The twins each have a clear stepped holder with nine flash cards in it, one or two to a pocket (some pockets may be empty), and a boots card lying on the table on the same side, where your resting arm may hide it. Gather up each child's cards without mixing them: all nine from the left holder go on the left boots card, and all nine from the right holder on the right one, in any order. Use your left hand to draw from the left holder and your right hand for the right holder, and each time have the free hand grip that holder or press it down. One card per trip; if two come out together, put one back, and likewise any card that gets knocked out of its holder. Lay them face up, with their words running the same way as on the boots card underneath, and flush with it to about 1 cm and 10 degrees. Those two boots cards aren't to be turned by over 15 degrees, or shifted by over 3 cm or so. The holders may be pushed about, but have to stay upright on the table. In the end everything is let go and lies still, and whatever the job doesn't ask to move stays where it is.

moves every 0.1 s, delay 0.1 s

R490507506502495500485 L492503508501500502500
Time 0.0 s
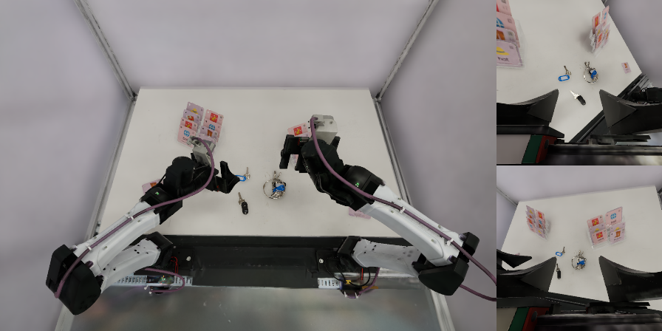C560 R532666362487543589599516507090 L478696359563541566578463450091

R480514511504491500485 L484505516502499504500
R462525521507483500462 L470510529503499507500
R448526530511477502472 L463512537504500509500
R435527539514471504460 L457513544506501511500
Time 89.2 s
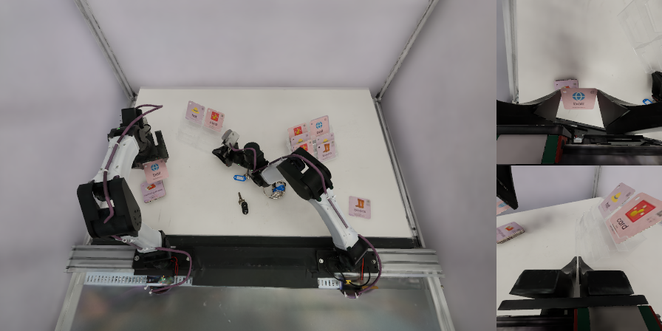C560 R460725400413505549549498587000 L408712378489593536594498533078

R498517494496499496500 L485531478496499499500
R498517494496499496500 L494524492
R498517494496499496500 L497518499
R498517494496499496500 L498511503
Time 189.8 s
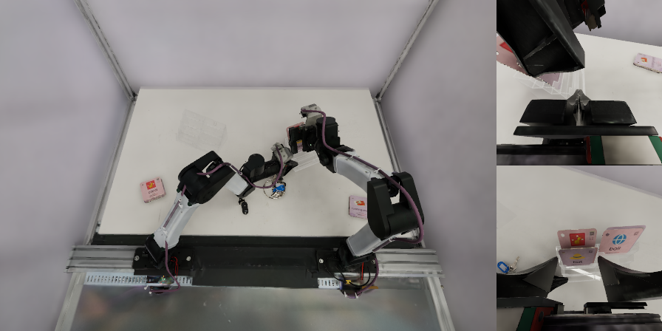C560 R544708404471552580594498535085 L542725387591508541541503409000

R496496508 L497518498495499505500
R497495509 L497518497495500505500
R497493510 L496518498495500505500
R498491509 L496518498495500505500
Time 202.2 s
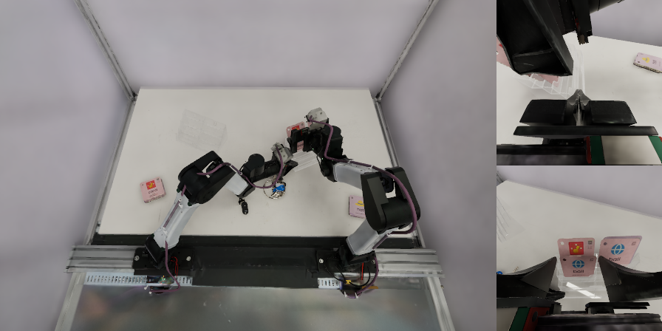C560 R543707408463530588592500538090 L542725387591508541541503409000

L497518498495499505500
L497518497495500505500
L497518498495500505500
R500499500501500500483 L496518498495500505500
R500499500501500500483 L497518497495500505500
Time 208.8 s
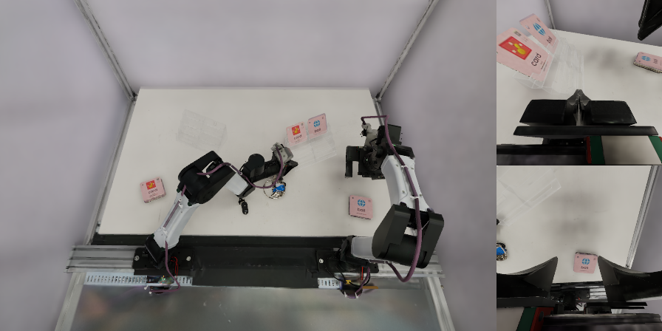C560 R590709368503590543600499496085 L542725387591508541541503409000

R455464588530481505500 L496518498495500505500
R454462592532480505500 L497518498495500505500
R454461594534480505500 L497518497495500505500
R453459595536479504500 L497518497495500505500
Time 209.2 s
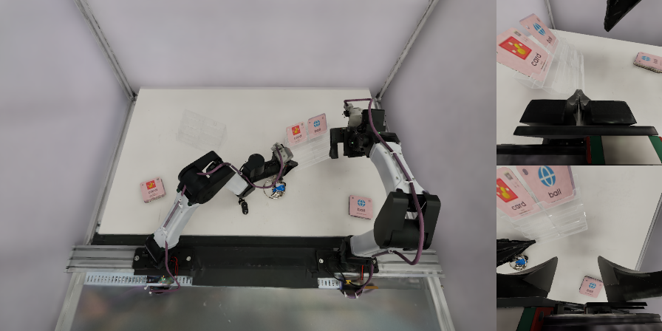C560 R578704389490580559599501515085 L542725387591508541541503409000

R458468587533481503500 L497518497495500505500
R462476578530483503500 L497517497495500505500
R472485559523488502500 L497518498495500505500
R480490545518492502500 L497518498495500505500
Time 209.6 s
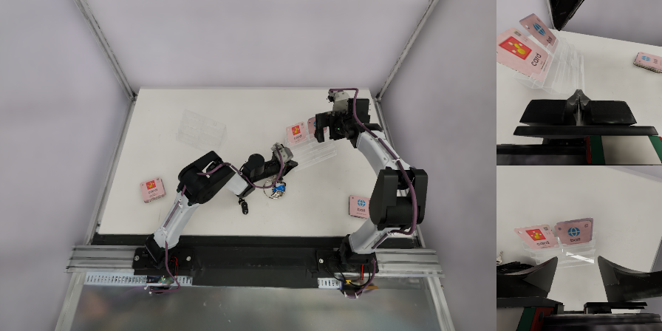C560 R567703410477566571595500531085 L542725387591508541541503409000

R486484531515495501500 L497518498495500505500
R490478523513496501500 L497518497495500505500
R491476518512496501500 L497518497495499505500
R492477515511497501500 L497518498495499505500
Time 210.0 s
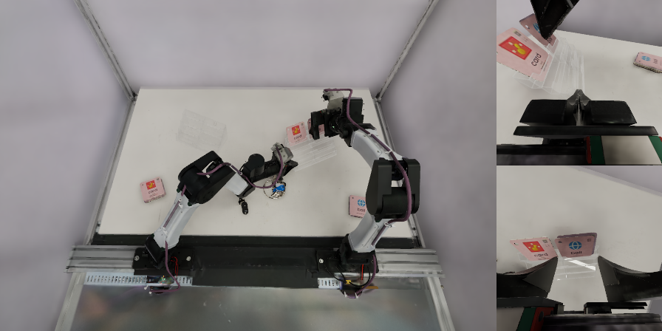C560 R564706415474562574594499533085 L542725387591508541541503409000

R492479514510497501500 L497518498495500505500
R493480513509497501500 L496518498495500505500
R493482511508497501500 L497518498495500505500
R495485508506498500500 L497518497495500505500
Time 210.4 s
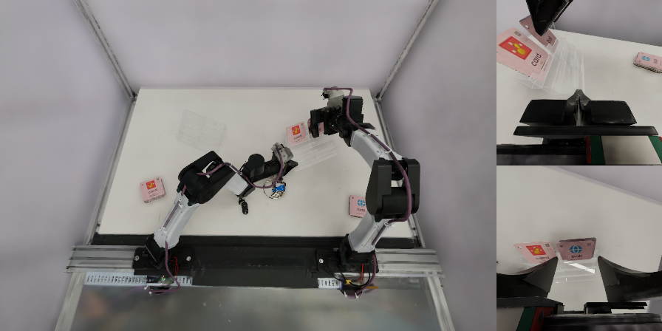C560 R564704417474559576594498534085 L542725387591508541541503409000

R498492504503499500500 L497518497495500505500
R499497501 L497518498495500505500
L497518498495500505500
L497518498495500505500
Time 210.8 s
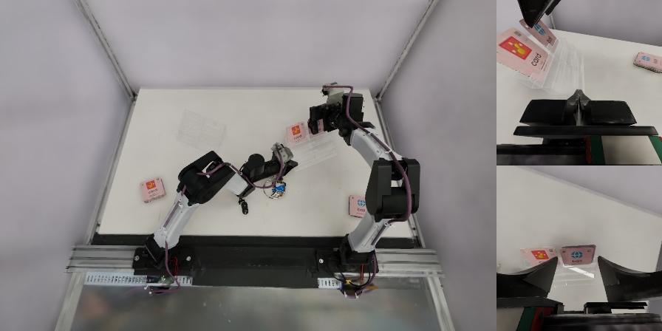C560 R562700419472555579593497536085 L542725387591508541541503409000

R501501498 L497518498495500505500
R501502498 L497518498495499505500
R501502498 L497518498495499505500
R501501498 L497518498495500505500
R501501498 L497518498495500505500
R501501499 L497518498495500505500
R501501499 L497518497495500505500
R499501500500499500500 L497518497495500505500
R497501501 L497518497495500505500
R496502503 L497518498495500505500
R496503505 L497518498495500505500
R495505507 L497518498495500505500
R495507508 L497518498495500505500
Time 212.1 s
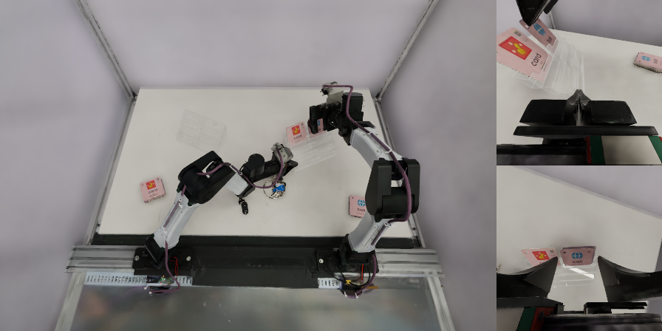C560 R562700420471554579593497536085 L542725387591508541541503409000

R496510508 L497518498495499505500
R496509509 L497518497495500505500
R497507509 L497518498495500505500
R496505510 L497518498495500505500
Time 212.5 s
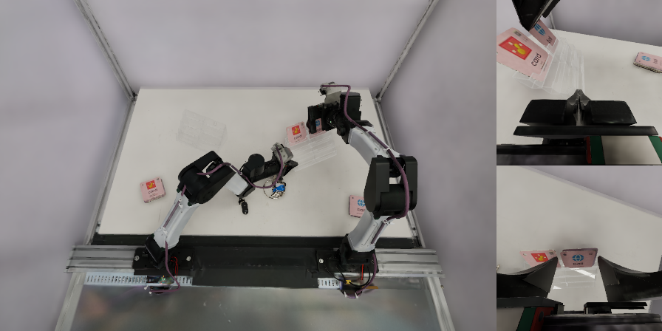C560 R561702421471555578593497537085 L542725387591508541541503409000

R497503508 L497518497495500505500
R498502507 L497518497495500505500
R499502506 L497518498495500505500
R500501506 L497518498495500505500
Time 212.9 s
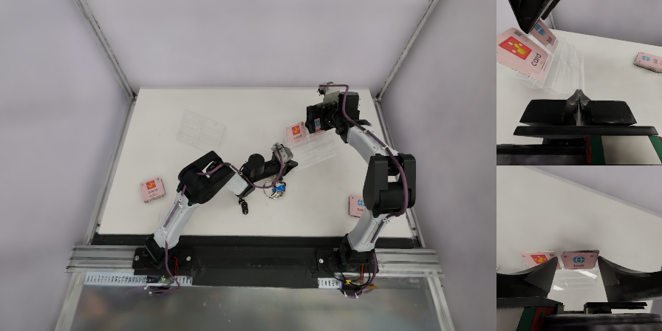C560 R560703422470556577593497538085 L542725387591508541541503409000

R500501506 L497518498495499505500
R500501505 L497518498495499505500
R500501504 L497518497495500505500
R500500502 L497518498495500505500
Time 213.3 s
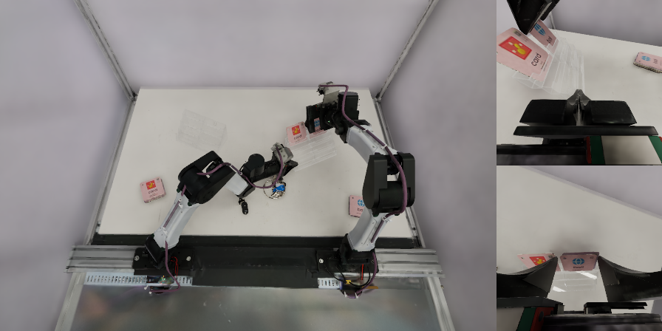C560 R560703423470555578593497538085 L542725387591508541541503409000

L496518498495500505500
L497518497495500505500
L497518497495500505500
L497518497495500505500
L497517498495500505500
R500500500500500500488 L497518498495500505500
R500500500500500500488 L497518497495500505500
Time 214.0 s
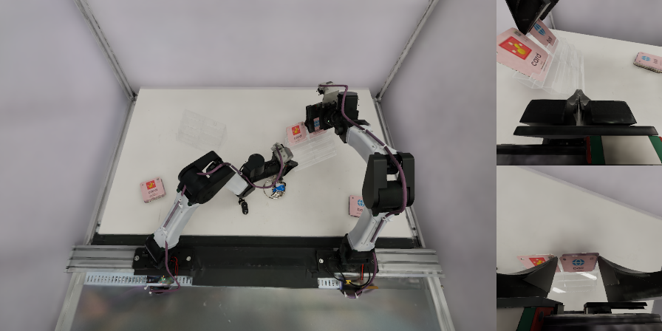C560 R560703423471555579593496537083 L542725387591508541541503409000

R500500499499499500491 L497518498495500505500
R500501499499499500495 L497518497495499505500
R500501499499499500495 L497518498495499505500
R500501499499499500495 L497518498495500505500
R500499498499499500505 L496518498495500505500
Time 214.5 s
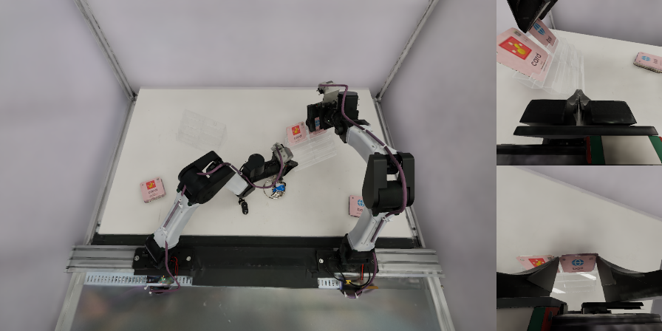C560 R560703424471554579593496537078 L542725387591508541541503409000

R500497498 L496518498495500505500
R499491500 L497518497495500505500
R498486502 L497518497495500505500
R497475503 L497518497495500505500
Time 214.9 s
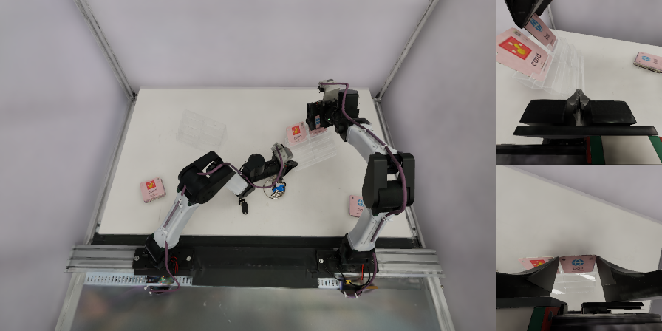C560 R560700425471553580593496537078 L542725387591508541541503409000

R496468502497500500500 L497518498495500505500
R499458494492502500500 L497518498495500505500
R503451485488504500500 L497518498495500505500
R517473459478510499500 L497518498495499505500
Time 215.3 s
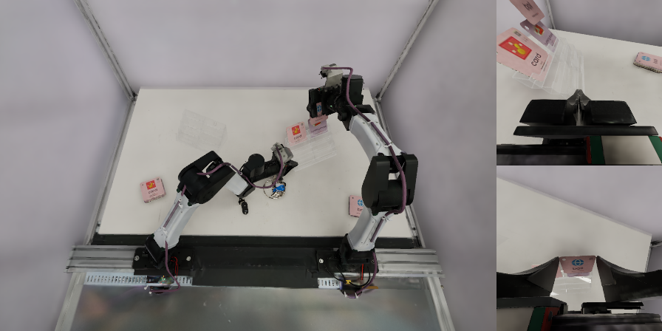C560 R559684429470550581593495537078 L542725387591508541541503409000

R530500436468517499500 L497518498495499505500
R541536416459522498500 L497518497495500505500
R547544407456525498500 L497518498495500505500
R551538405460527497500 L496518498495500505500
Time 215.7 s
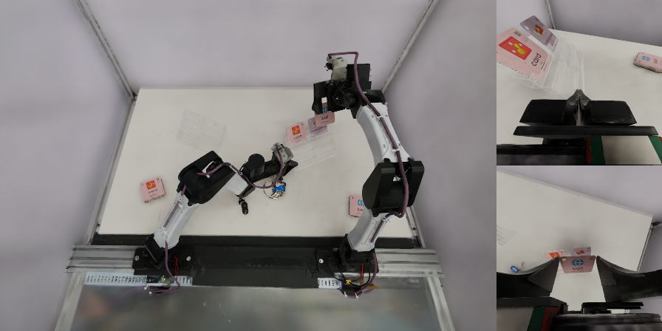C560 R563680418479567571596501528078 L542725387591508541541503409000

R552537404461527497500 L497518497495500505500
R549542403463525497500 L497518497495500505500
R546545403465522497500 L497518497495500505500
R544548404470518497500 L497518498495500505500
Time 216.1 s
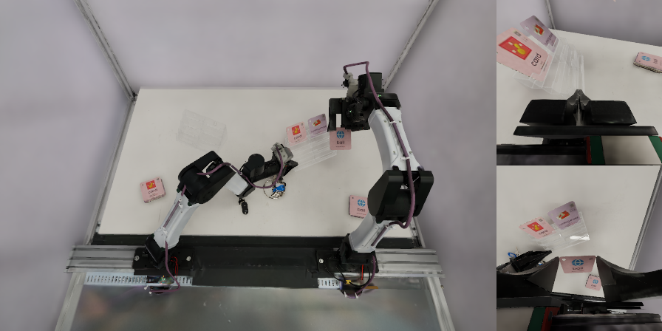C560 R577689397494587550600504504078 L542725387591508541541503409000

R542545407476515498500 L497518498495500505500
R540542411480513498500 L497518498495500505500
R539539415483511498500 L497518498495499505500
R534540424485507497500 L497518498495499505500
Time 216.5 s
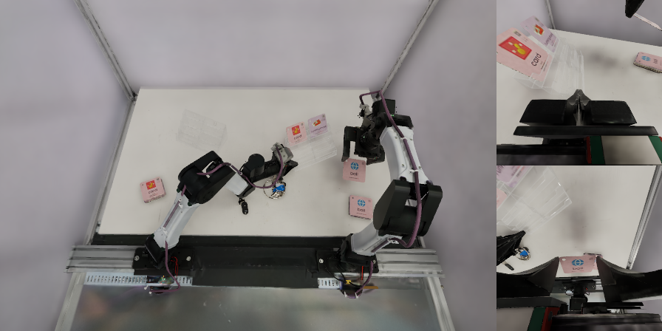C560 R588701376500595531599503488078 L542725387591508541541503409000

R530542431486505497500 L497518497495500505500
R520541452490502497500 L496518498495500505500
R512540469493500498500 L496518498495500505500
R507533483496498498500 L497518497495500505500
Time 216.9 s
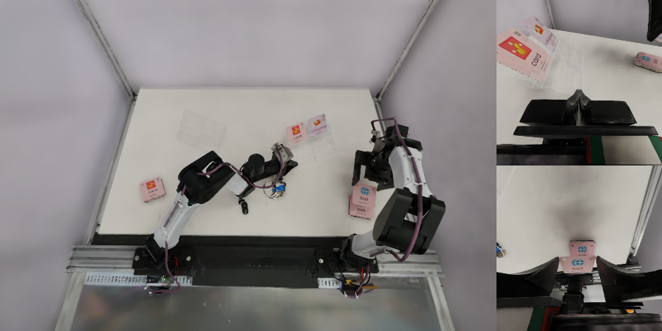C560 R597714357503598519598501478078 L542725387591508541541503409000

R504528488498498498500 L497518497495500505500
R503523488497499498500 L497518497495500505500
R502521487496499499500 L497518498495500505500
R501516485495500500500 L497518497495500505500
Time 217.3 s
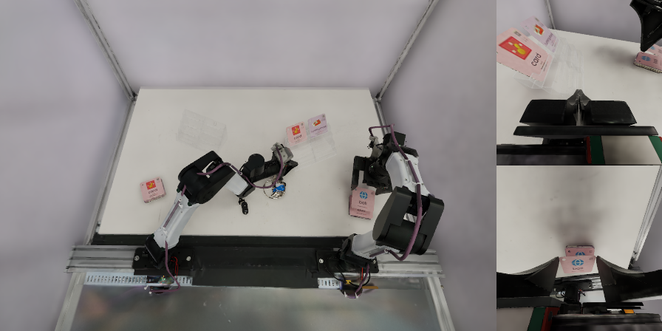C560 R598720357505598521598500479078 L542725387591508541541503409000

R501513484494500500500 L497518497495500505500
R500512482494500500500 L497518498495499505500
R499512481493500500500 L497518498495499505500
R499512480493500500500 L497518498495500505500
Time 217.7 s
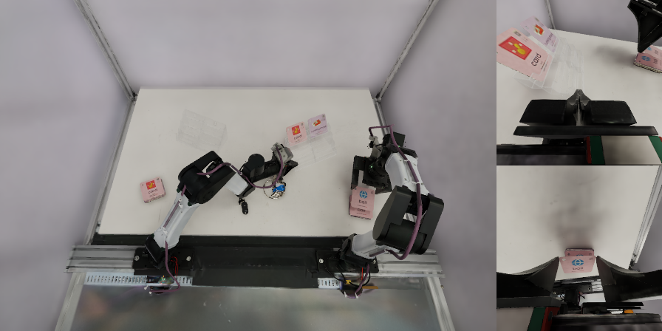C560 R599721358505597522598499479078 L542725387591508541541503409000

R499511480493500501500 L496518498495500505500
R500509482493500501500 L496518498495500505500
R500504488495499500500 L497518497495500505500
R500502491497500500500 L497518497495500505500
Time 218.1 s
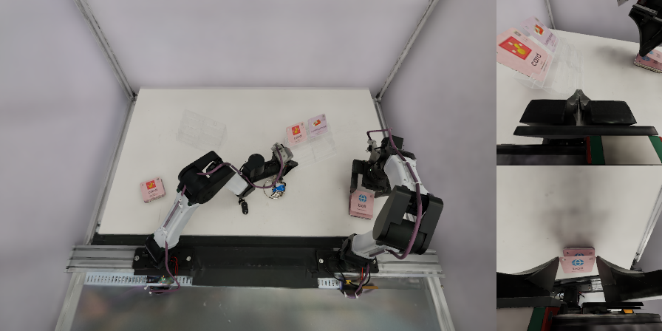C560 R599724355505598519598499480078 L542725387591508541541503409000

R499502493 L497518497495500505500
R498501495 L497518498495500505500
R499499498 L497518498495500505500
L497518498495500505500
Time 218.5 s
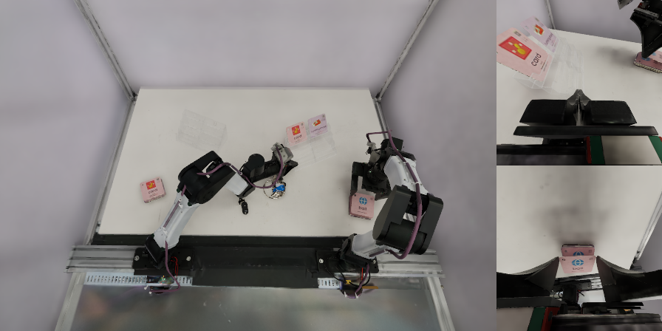C560 R598724353505599516598498480078 L542725387591508541541503409000

L497518498495499505500
R500498501 L497518498495499505500
R500498502 L497518497495500505500
R500498502 L497518498495500505500
R501498502 L496518498495500505500
R501498502 L497518497495500505500
R500498502 L497518497495500505500
R500499502 L497518497495500505500
R500498502501500500514 L497518498495500505500
R500499502501500500513 L497518498495500505500
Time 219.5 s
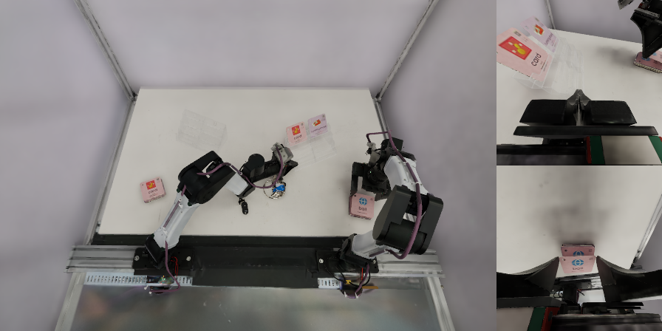C560 R598725353505599516598498480079 L542725387591508541541503409000

R500499502501500500511 L497518498495500505500
L497518498495499505500
R500499501 L497518498495499505500
R500499501 L497518497495500505500
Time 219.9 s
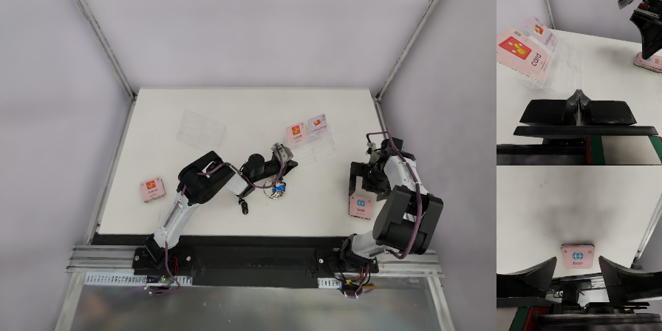C560 R598724353505599516598498480090 L542725387591508541541503409000

L496518498495500505500
R500484502 L496518498495500505500
R499469503 L497518497495500505500
R489455523509495501500 L497518497495500505500
R479448542517490501500 L497518497495500505500
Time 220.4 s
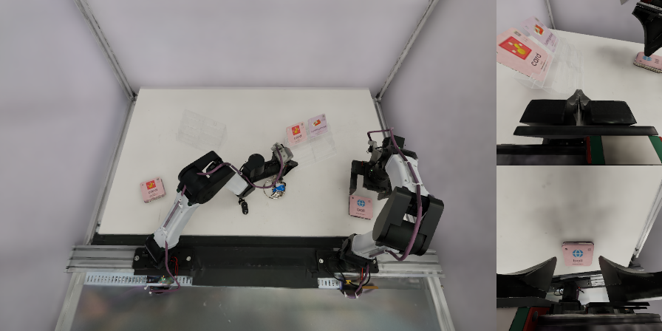C560 R599720354505598517598498480090 L542725387591508541541503409000

R466454559525484503500 L497518497495500505500
R455461571529481505500 L497518497495500505500
R452466581533479507500 L497518498495500505500
R453465591537479507500 L497518498495500505500
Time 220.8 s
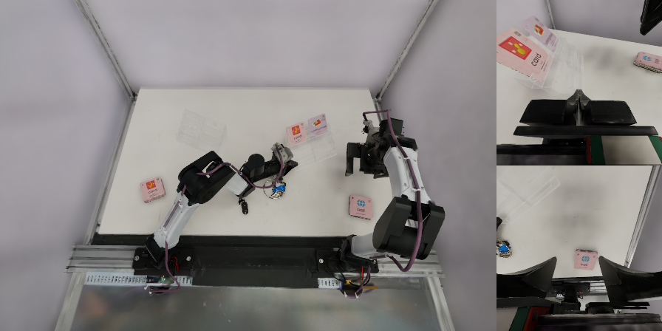C560 R592708366503594534600500492090 L542725387591508541541503409000

R453464599541479507500 L497518498495499505500
R453466604543478506500 L497518498495499505500
R451468605543477506500 L497518498495500505500
R450467605544477506500 L496518498495500505500
